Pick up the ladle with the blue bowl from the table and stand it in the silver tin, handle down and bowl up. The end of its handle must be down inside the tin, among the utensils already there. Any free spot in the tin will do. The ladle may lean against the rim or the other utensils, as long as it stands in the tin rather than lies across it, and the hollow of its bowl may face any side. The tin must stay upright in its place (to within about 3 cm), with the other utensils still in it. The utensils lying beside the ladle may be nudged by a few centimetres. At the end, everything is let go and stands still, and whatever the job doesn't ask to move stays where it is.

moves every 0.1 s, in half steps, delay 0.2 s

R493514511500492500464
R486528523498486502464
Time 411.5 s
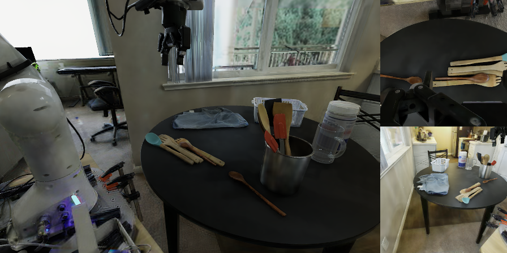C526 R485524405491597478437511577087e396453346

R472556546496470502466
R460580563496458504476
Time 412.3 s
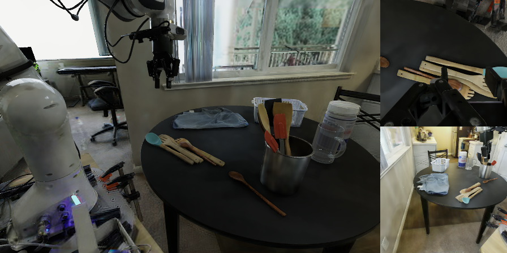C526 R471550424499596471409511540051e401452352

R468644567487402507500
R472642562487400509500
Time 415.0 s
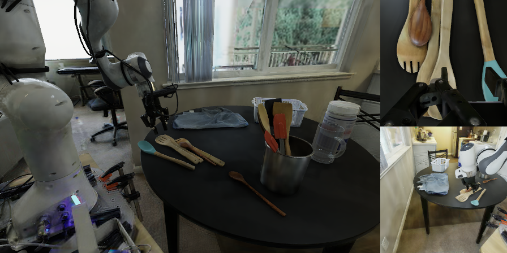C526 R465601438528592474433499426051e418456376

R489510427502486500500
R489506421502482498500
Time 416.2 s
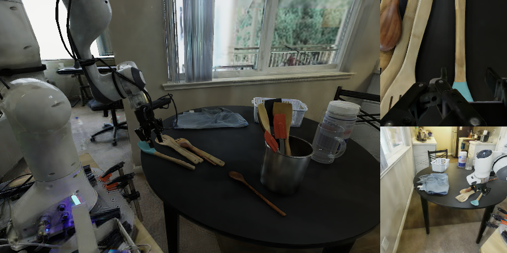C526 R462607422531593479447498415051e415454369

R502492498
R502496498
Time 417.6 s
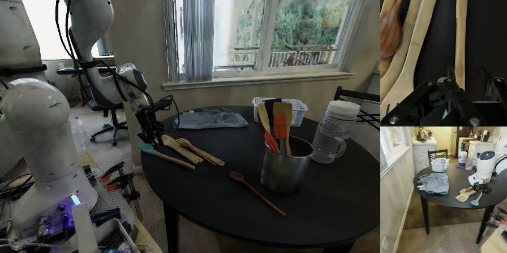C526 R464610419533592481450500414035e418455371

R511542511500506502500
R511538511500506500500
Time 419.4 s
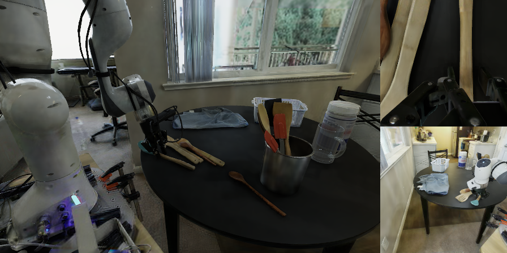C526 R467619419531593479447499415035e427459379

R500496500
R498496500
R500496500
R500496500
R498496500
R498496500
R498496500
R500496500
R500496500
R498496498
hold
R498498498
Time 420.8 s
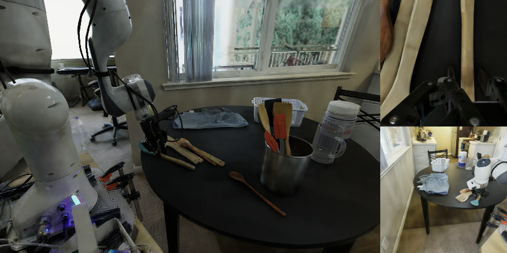C526 R467619420532593480447499415035e426459379

R498500496500500500464
R498500498500500500464
R500500498500500500466
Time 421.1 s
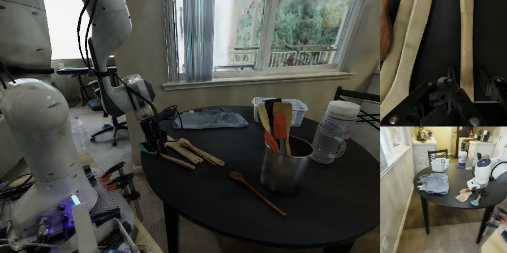C526 R467619419532593479447499415034e426459379

R500500500500500500475
R500500500500500500482
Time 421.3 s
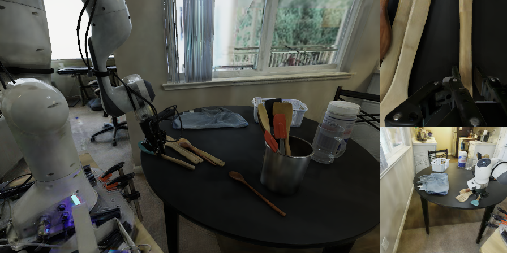C526 R467619419532593479447499415018e426459379

R502500500500500500482
R502500500500500500482
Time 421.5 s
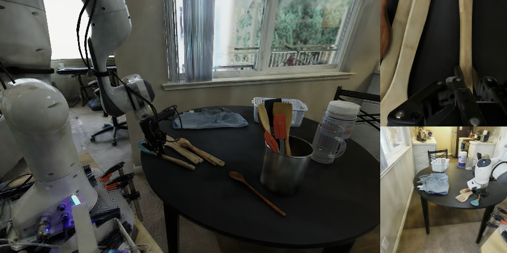C526 R467619419532593479447499415018e426458379

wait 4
R502486500
R502472498
R509440493502502502490
R512414483504502502490
R529382465511506507490
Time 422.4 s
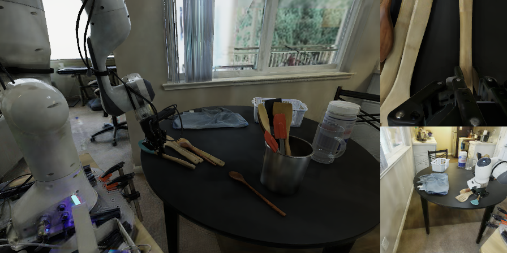C526 R467617420531593480447500415018e424457377

R545360444517510510490
R568350420523514512490
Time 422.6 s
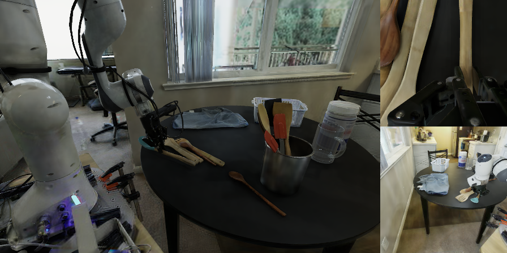C526 R468610420529594482446501416018e419455371

R577348405529518515490
R584358395533518517490
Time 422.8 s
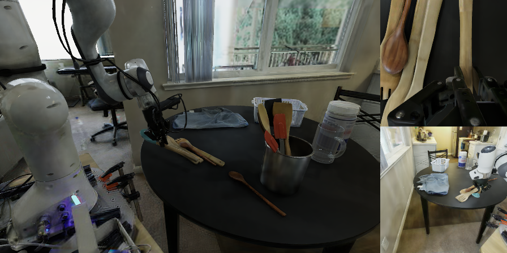C526 R474600417526596486442504418018e412453360

R586368395536518519490
R590380398538520522490
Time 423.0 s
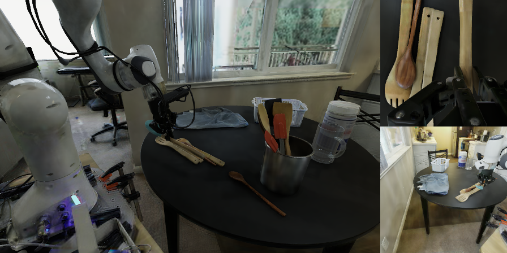C526 R482589410522597492437508422018e405452348

R594388400540520524490
R605392405540520524490
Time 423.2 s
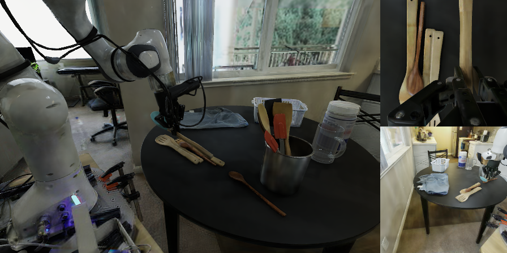C526 R489580402518598501433513427018e400454338

R615396408542522524490
R625400411542522526490
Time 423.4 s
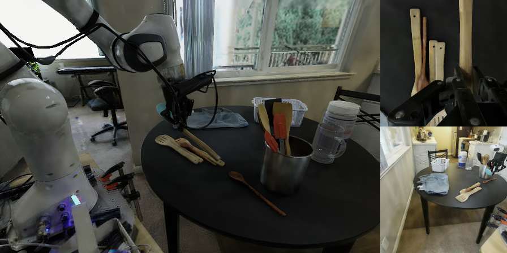C526 R496572394513599511427517433018e397456331

R628404413542522528490
R638408418544522528490
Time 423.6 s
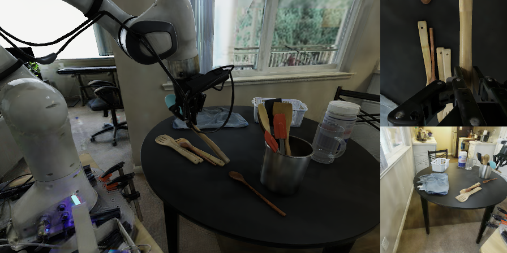C526 R504564386509597522422521441018e398457326

R646410421544522528490
R658414424543524530490
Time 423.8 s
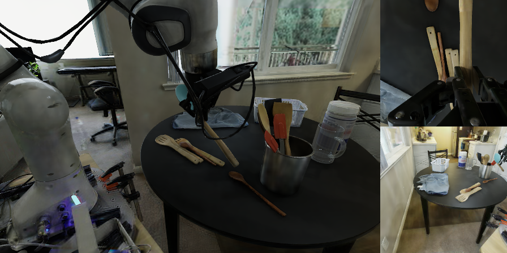C526 R513557379504594535417523450018e401457325

R641442431535522531490
R631438448522514518490
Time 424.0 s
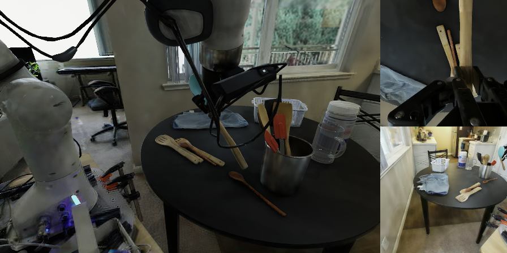C526 R521551373500587549411522460018e408457326

R624432457511512511490
R619442473505508507490
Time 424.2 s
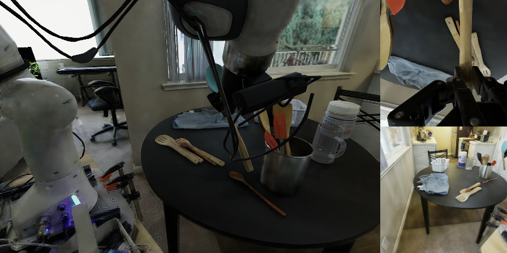C526 R529547368496578562407519470018e418455334

R629448470509510511490
R611484470505508512490
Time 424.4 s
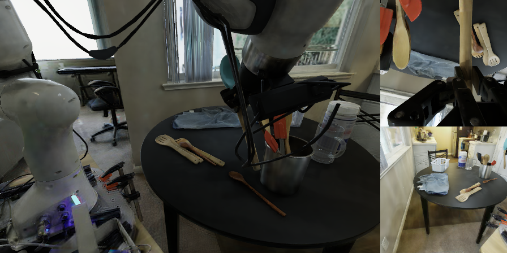C526 R536539365498573568405520476017e426455348

R626492459520514522490
R645480457536520527490
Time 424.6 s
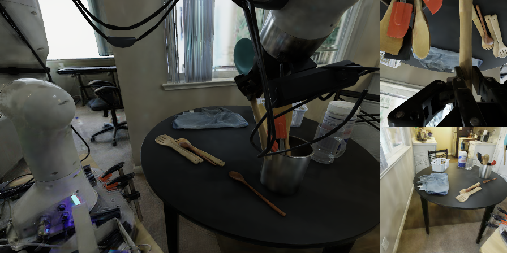C526 R543534364499571570404519480017e436458359

R662466465549526533490
R669466471553528537490
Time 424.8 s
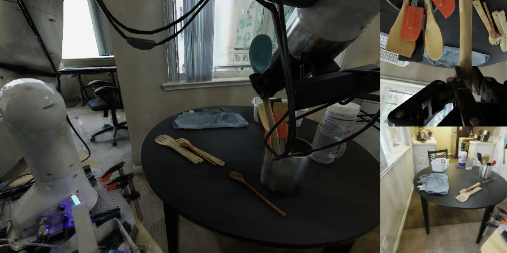C526 R551532362500564577402515488017e448464361

R666484507555526539490
R665498541557524539490
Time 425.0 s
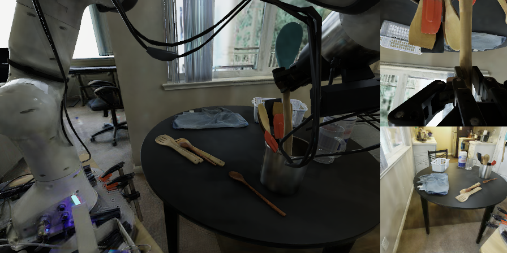C526 R563527358505552585400509500017e459471358

R642522577543514530490
R620538597528506523490
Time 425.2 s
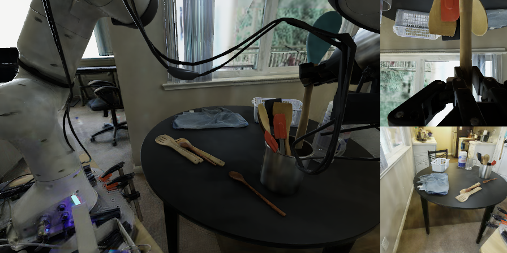C526 R575524359509539592401500510017e467478353

R592546595515500513490
R575544585505500507490
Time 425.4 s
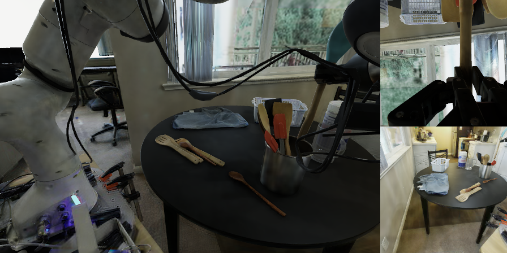C526 R583526366509530595401492512017e471484352

R555536559
R543530538
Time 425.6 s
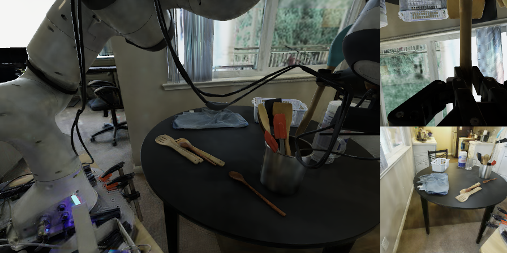C526 R588529374508528596401490512017e474488353

R532522519
R527518509
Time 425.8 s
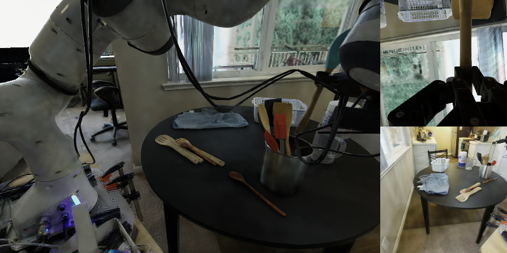C526 R590530378508529596401490511017e475489354

R524516502
R524516502
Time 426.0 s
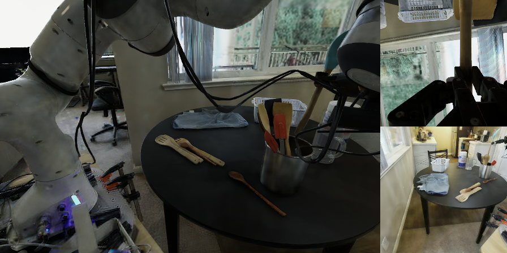C526 R590531378508529595401490511017e475490354

R524516502
R520516502
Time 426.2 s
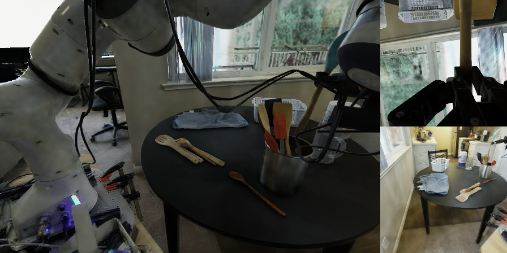C526 R591531378508529595401490512017e476490354

R514514499
R508506499
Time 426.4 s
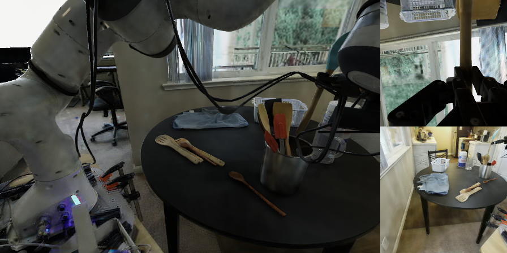C526 R592532379509528596401489512017e476491354

hold
R500494498
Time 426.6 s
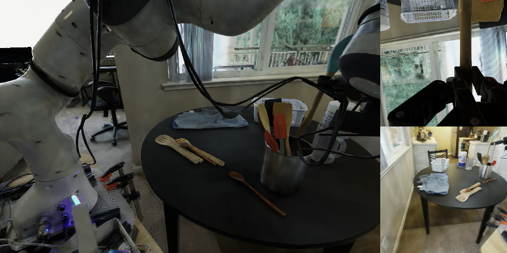C526 R593533379509528596401489512017e477493353

R498494500
R496496502
